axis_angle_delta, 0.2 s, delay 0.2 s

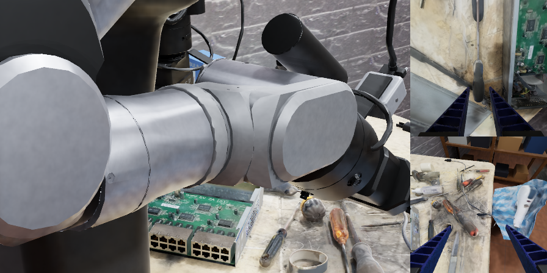R 248 -226 177, 81 11 -57, 16 -99 4, 103. L 291 260 75, 4 -7 -100, -87 -49 0, 38. Camera -301 -571 544, 57 70 -42, 78 -63 0

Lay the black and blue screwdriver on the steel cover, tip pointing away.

left position: 0.1 -0.3 -0.3; rotation: -0.30 0.04 -0.95 0.9; gripper: 3.8
